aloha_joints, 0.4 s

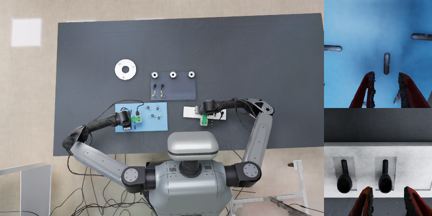R joints 16 146 -55 -27 -91 -81, 331 -142 47, 1 1 -100, 10 99 1, 28. L joints -13 118 -48 30 81 13, 288 320 35, 0 1 -100, -100 -7 0, 22. Camera 170 116 1482, 13 -1 -99, -4 -100 0
[-0.219, 2.058, -0.832, 0.516, 1.411, 0.232, 0.26, 0.278, 2.553, -0.957, -0.475, -1.581, -1.417, 0.33]

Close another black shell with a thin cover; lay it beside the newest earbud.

[-0.211, 2.061, -0.832, 0.521, 1.405, 0.234, 0.26, 0.278, 2.553, -0.957, -0.475, -1.581, -1.417, 0.33]
